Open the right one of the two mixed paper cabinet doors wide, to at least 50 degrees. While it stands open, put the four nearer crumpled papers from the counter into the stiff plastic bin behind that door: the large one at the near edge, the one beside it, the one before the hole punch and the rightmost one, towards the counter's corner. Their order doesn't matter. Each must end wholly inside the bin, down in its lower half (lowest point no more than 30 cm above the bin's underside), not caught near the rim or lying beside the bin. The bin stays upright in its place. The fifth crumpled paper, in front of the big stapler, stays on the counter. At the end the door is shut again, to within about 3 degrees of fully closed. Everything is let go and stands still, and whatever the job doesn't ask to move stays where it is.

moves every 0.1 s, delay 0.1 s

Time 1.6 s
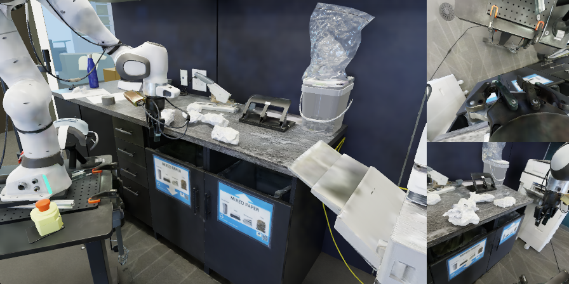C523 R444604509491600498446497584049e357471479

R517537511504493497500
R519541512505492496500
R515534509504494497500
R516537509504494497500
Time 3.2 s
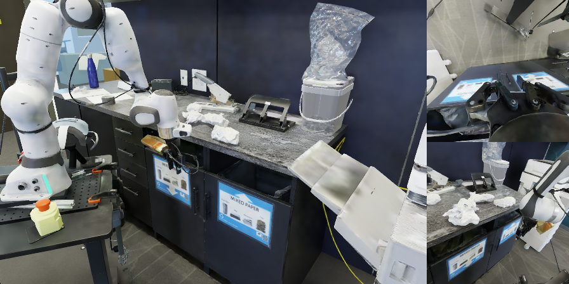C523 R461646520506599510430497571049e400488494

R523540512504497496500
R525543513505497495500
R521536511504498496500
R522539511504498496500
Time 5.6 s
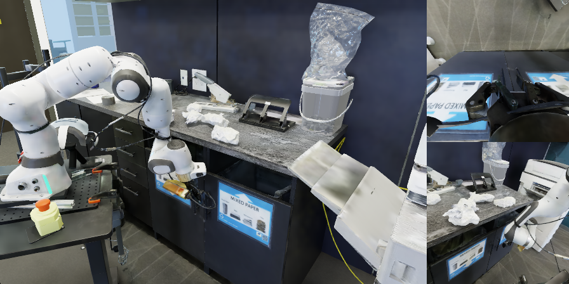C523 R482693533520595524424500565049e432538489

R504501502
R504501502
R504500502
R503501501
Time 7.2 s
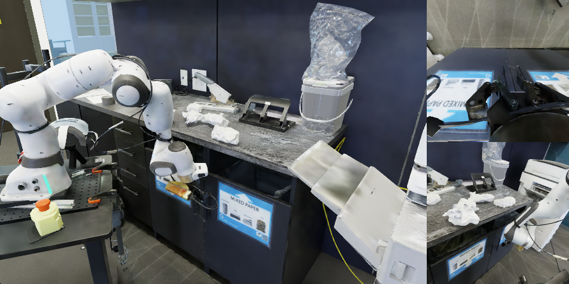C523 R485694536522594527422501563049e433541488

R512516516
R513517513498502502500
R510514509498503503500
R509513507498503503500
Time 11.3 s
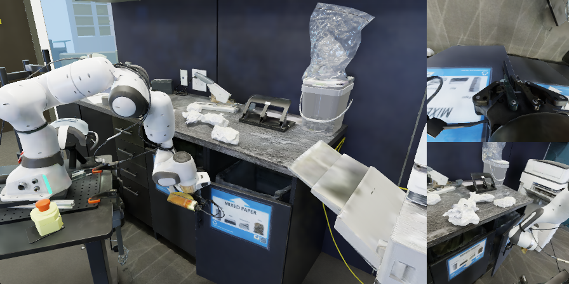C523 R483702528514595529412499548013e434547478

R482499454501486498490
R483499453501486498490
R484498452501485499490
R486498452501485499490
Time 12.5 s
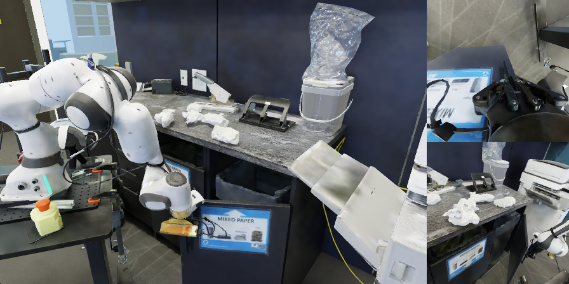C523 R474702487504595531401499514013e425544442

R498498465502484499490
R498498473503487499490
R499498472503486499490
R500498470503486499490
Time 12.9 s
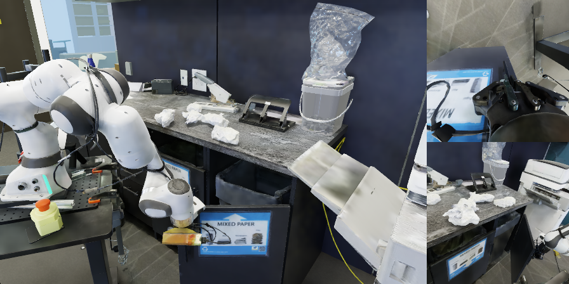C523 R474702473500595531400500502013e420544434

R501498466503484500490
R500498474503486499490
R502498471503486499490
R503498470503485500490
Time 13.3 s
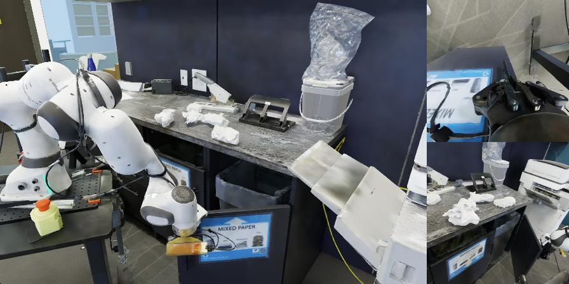C523 R476702463497595531400500493013e417546429

R503498469503485500490
R502498474503487500490
R502498477503488500490
R502498481502489500490
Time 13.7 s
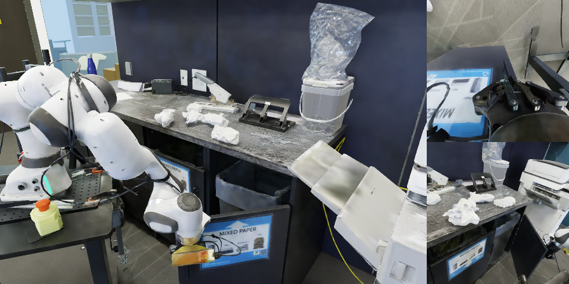C523 R478702454494595531402499483013e414548425

R501498483502490500490
R501498485502490500490
R500498488502491500490
R499498489502492500490
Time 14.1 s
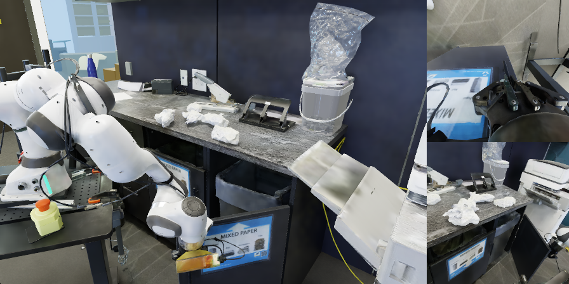C523 R480702449492595531403499477013e413549424

R499498490502492499490
R499499490502493499490
R499499490502493499490
R498499491502493500490
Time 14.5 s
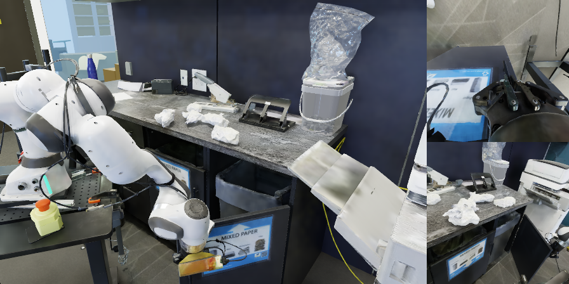C523 R481702446491595531404499474013e413550423

R497499494502494500490
R496499496502495500490
R496499498502495500490
R495499499502495500490
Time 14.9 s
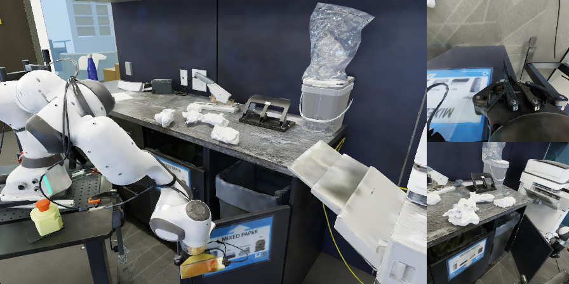C523 R482702444490595531404499472013e413551423

R495499499502496500490
R495499499502496500490
R495499499
R495499499
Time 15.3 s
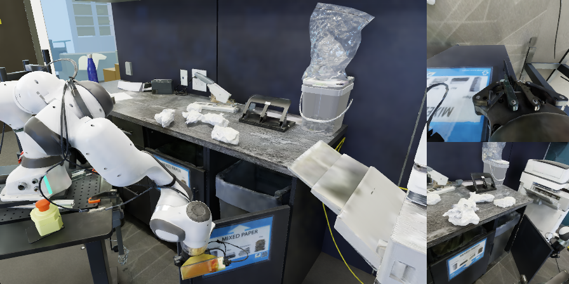C523 R482702444490594532405500470013e412552423

R495499499
R495499499
R495499499
R495499499
R495499499
R495499498500499500540
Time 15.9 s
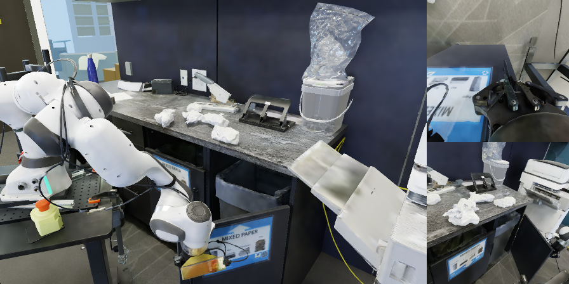C523 R482702444490594532405500469013e412552422

R496499497500499500540
R496499496500499500540
R501498497500500499540
R507492495500500498540
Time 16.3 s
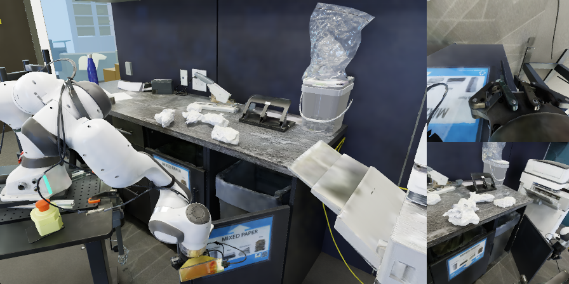C523 R479702443488594532405498468038e411552421

R511486492500500498540
R514473489499500497536
R515462486499501497526
R518446494497502500517
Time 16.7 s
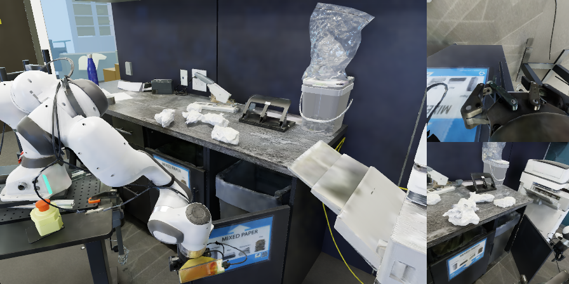C523 R480698438488594532405499468081e409548420

R519433503496504503507
R520425514494505506500
R520421522493507508500
R517425531492508508500
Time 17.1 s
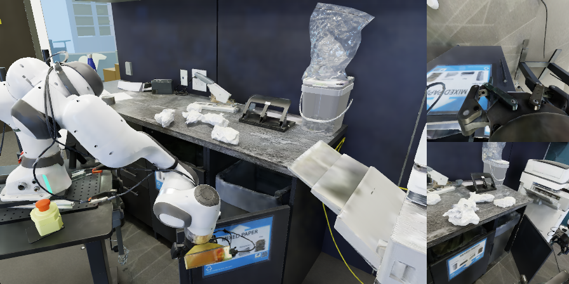C523 R484681437484594530405494468088e409538421

R514430537492508508500
R509439547492509508500
R506445554492509508500
R503451562492509507500
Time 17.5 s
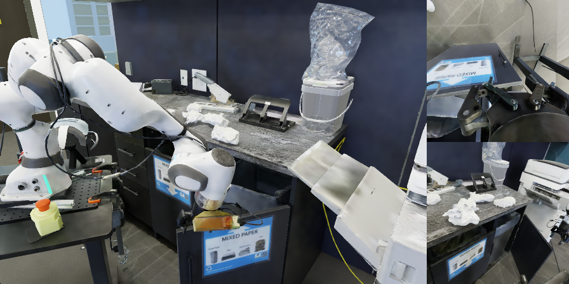C523 R487661446476594524405482473088e411523430

R502455567492509507500
R501462564493508506500
R501468558493507505500
R501473552494507503500
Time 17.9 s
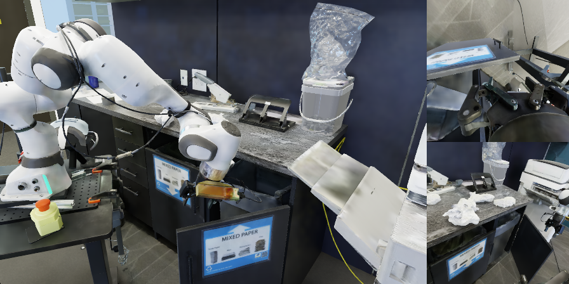C523 R486648464467593519407471478088e413514440

R503482538496507501500
R503483538497507501500
R503482540497507501500
R503480547496507502500
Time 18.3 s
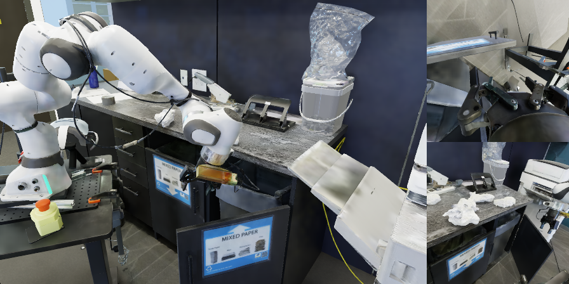C523 R484642475463592515408466481088e414510446

R505483541497507501500
R504482544496506500500
R504481546496507500500
R502479550496507501500
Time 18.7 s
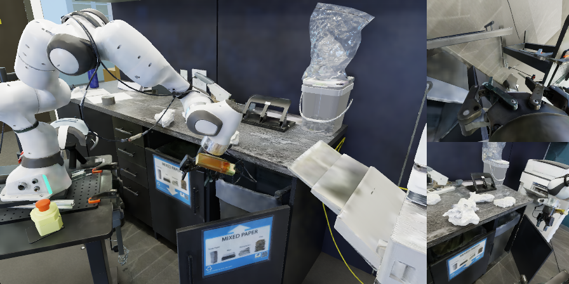C523 R482638485459590513409461485088e415508451

R504483541497506500500
R504483543497506500500
R503482545497507500500
R503480550497508501500
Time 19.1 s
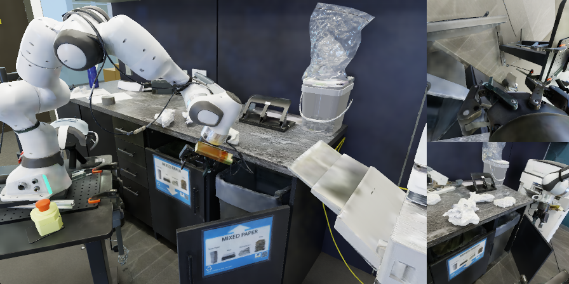C523 R480632496456589510410457488088e415505457

R505483543498507500500
R505482545498506500500
R505481547497507500500
R505480552497507501500
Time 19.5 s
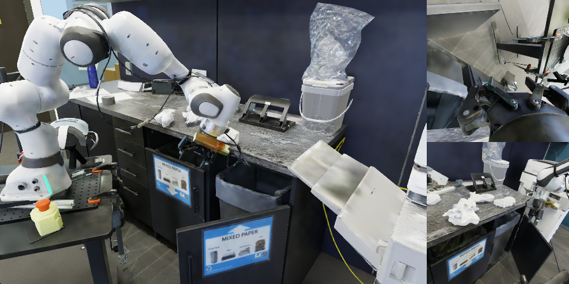C523 R477628506453588509412454492088e416504461

R507483544498507500500
R506483546498507500500
R505482548498507500500
R503480553498508500500
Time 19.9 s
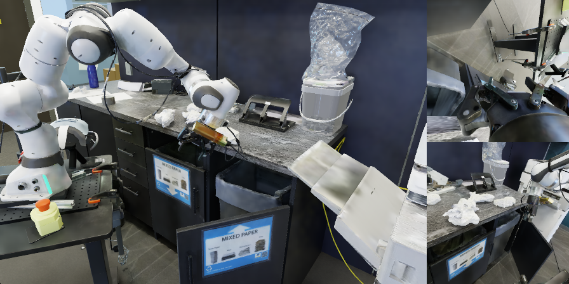C523 R475624515450587507413451495088e416503466

R505484545498507499500
R505483547498507499500
R503482549498507500500
R502480554498507501500
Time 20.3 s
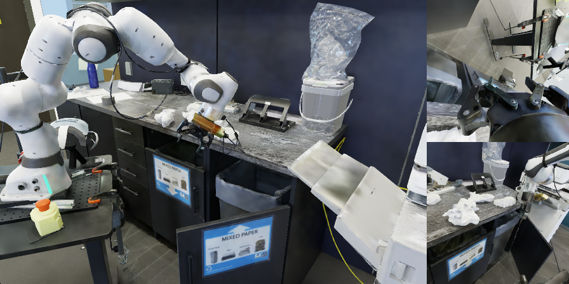C523 R473619525449586505414449498088e417503470

R504483546499507500500
R504484549499507500500
R503484551499507500500
R501482556498508501500
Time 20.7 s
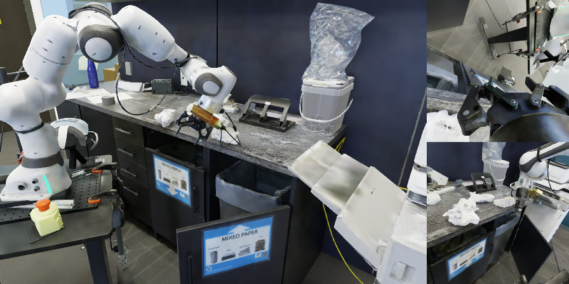C523 R471614535446584503416446501088e417503475

R503487549499507500500
R502487552499507500500
R501488554500508501500
R500487558500509502500
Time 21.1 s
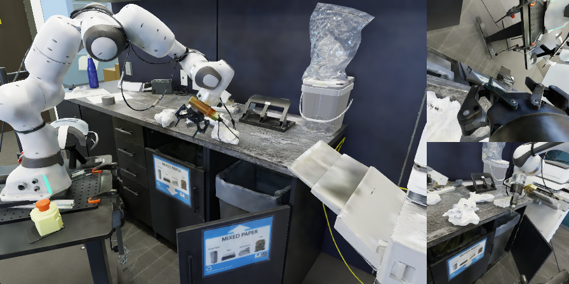C523 R468609545445584501417445505088e417503480

R499486562500509502500
R498487565499508502500
R498487566499508502500
R501492555500508502500
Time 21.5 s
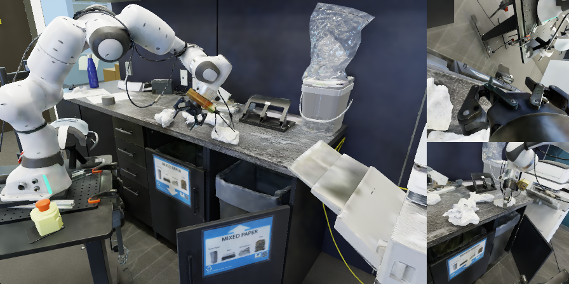C523 R464604559443582500418443510088e418504486

R500492555501508502500
R500492556501509502500
R498490561500509502500
R499492553500508502500
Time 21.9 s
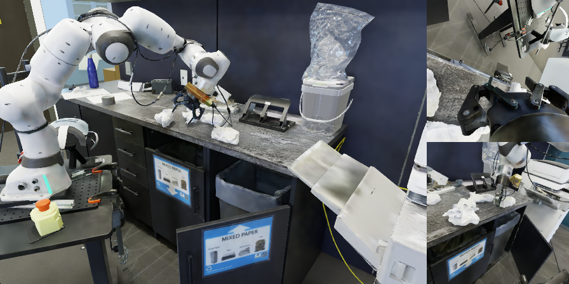C523 R462601568442581500419442513088e419506491

R498492555500508502500
R496492558500509502500
R496491560500509502500
R497493553501508502500
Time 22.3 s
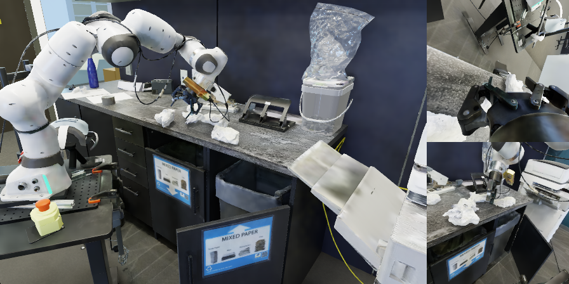C523 R459597579440580500421441516088e419509497

R498495550501508502500
R499496546501508502500
R500497543501508502500
R500498540501508502500
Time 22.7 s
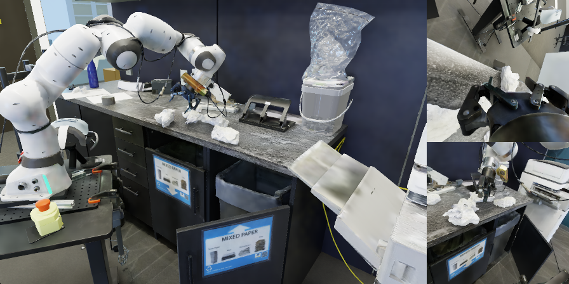C523 R456594588439579500422440519088e419512502

R500499537501507501500
R501500534501507501500
R501500532501507501500
R501500531501507501500
